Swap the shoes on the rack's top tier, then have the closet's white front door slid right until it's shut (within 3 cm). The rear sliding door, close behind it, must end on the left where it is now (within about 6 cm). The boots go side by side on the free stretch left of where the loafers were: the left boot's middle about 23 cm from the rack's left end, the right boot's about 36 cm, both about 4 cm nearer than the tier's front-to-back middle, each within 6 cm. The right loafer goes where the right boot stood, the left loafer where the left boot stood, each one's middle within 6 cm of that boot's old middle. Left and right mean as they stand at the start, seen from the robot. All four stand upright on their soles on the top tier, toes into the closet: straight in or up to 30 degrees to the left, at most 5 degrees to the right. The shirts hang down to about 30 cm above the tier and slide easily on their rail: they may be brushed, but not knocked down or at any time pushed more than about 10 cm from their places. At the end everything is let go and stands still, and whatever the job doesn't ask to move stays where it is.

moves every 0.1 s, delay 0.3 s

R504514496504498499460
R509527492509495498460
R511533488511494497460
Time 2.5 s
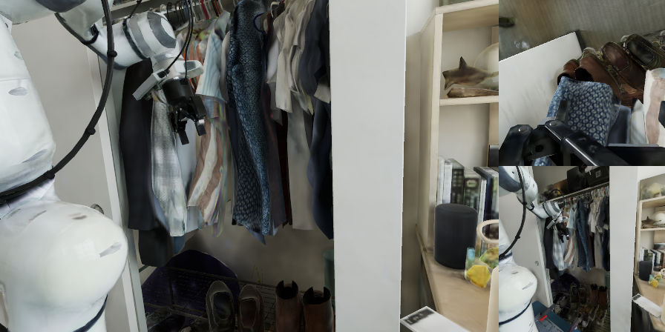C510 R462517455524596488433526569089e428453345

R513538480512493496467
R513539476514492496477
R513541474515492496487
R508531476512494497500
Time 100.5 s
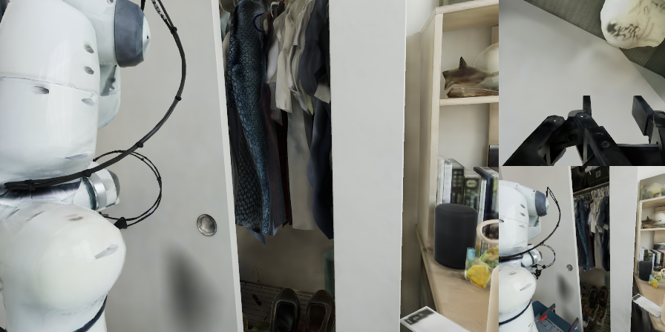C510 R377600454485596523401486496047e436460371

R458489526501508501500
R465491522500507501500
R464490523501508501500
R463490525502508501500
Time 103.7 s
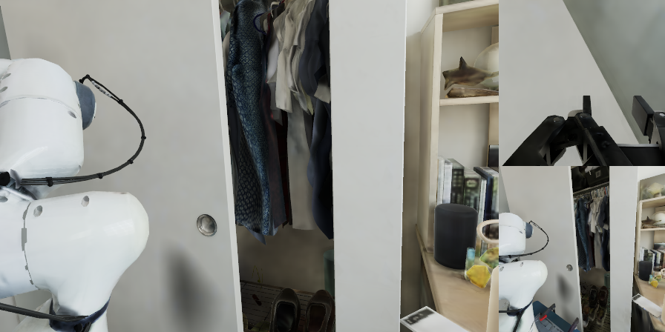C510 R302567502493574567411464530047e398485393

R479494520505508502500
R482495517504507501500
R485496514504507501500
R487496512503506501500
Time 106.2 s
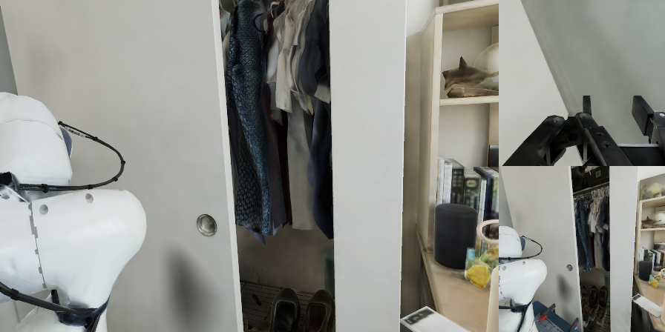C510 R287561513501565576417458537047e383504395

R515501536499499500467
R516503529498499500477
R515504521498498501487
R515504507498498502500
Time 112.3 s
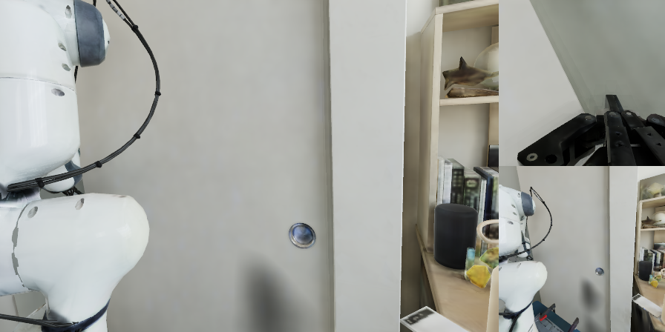C510 R354561493499564577417457535000e419461370

R499500478
R501500478
R503500480
R505499482
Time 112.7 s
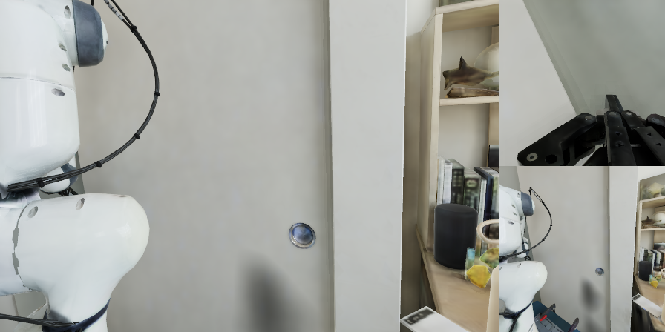C510 R351561491499564577417456534000e419461370

R506499484
R507499485
R506500485
R506500485
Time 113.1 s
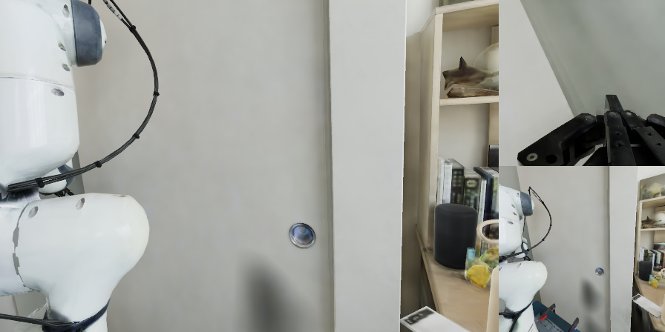C510 R350561490498564577417456534000e418461369

R506499487
R505498491
R503498495
R502499499
hold
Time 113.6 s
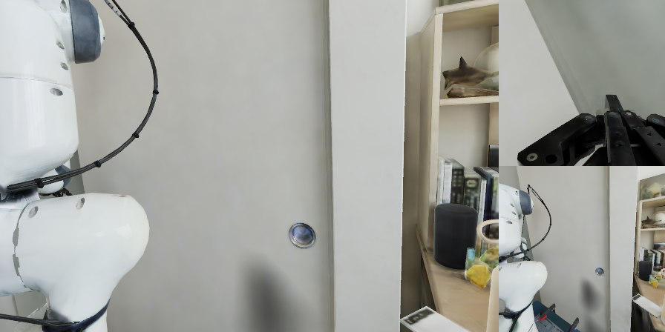C510 R351561487499564576418456536000e419460367

R500502502
R499502503
R498502502
R498502502
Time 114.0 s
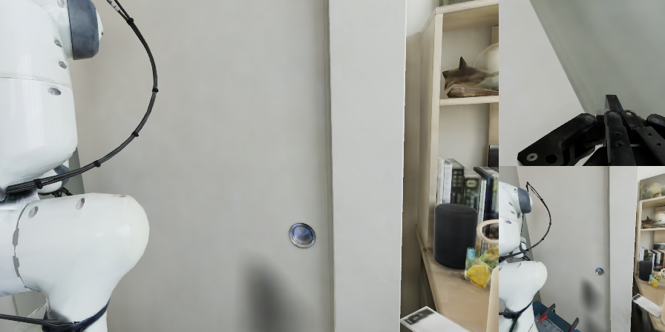C510 R352561485500564577418457537000e419459365

R497502502
R498502502
R498502502
R498502502
R494500493500500500540
R490498484500500500540
R491497485500500500540
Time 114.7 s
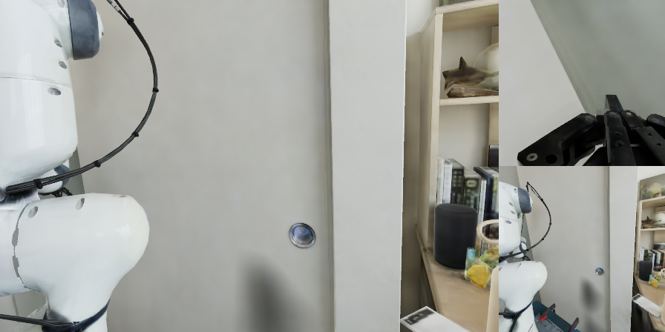C510 R352561486500564577418457537000e419459365

R492496481500501500540
R495494479501501500540
R497492478501501500540
R500491481501502500540
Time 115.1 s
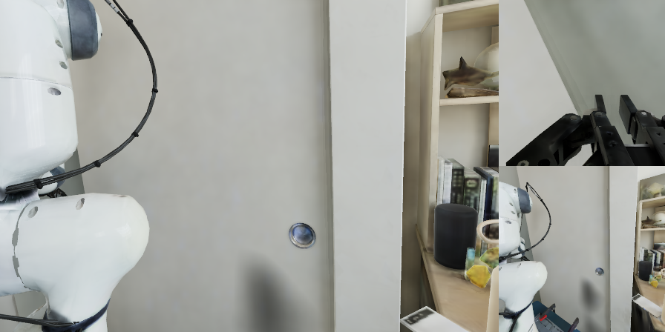C510 R349561484499565576417457536022e419459365

R502491482501502500538
R502491483501502500528
R502492484501502500519
R501492484502502500509
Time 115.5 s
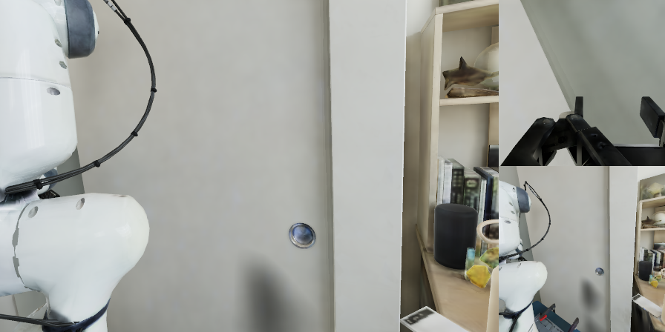C510 R346561480498565576417457536061e418458364

R501492484
R501492484
R502492486
R504492489
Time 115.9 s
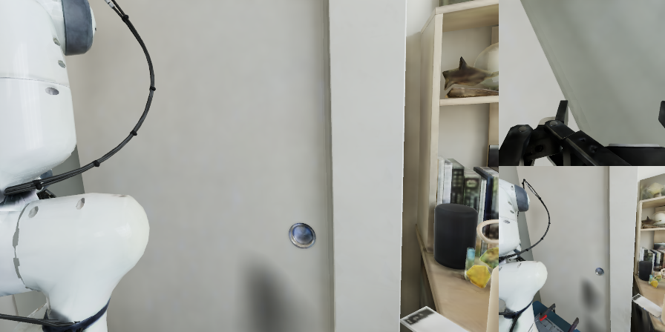C510 R345561477498566575417457536089e418458362

R505493492
R505493493
R505494493
R504494494
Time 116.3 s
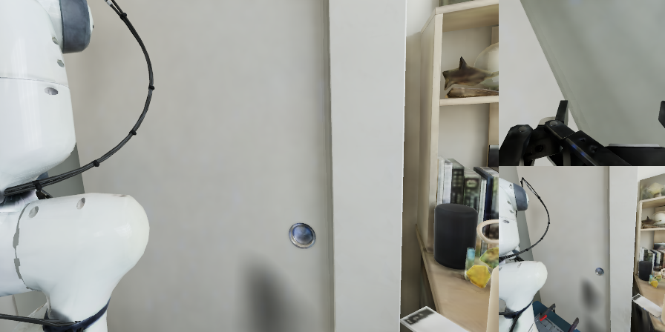C510 R344560474498565576417457535089e418457360

R504494494
R503495496
R503497498
hold
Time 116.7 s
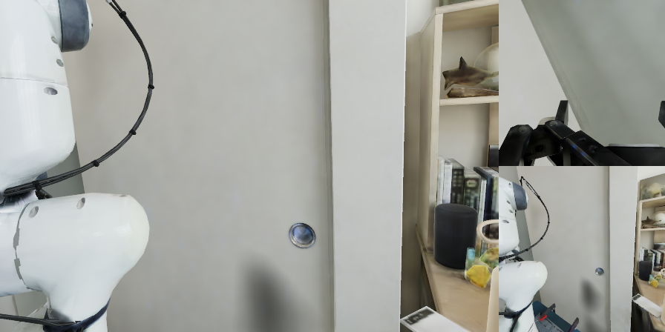C510 R345559473499565576418456536089e419457359

R501501501
R499502502
R498502501
R498502501
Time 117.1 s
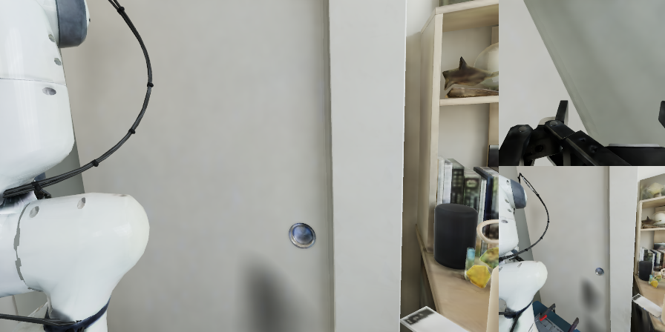C510 R346558472500564577418456537089e419456357

R498502501
R498502501
R498502501
R498502501
R498502501
R498502501
R498502501
R498501501
R498500502
R498500502
R498499502
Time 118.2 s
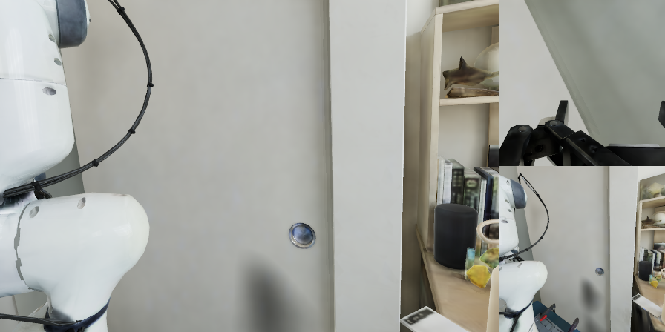C510 R346558472500564577418456537089e419456357

R498499502
R498499502
R498499502
hold
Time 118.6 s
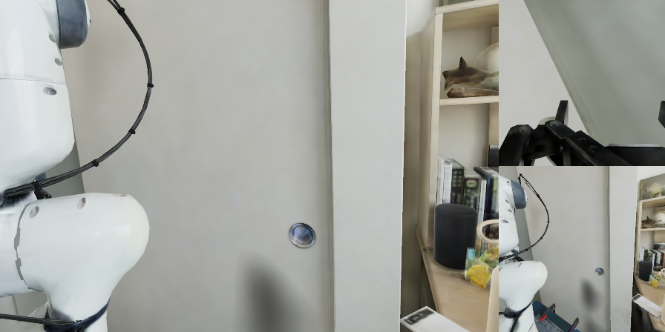C510 R346559472500564577418456537089e419456357

done
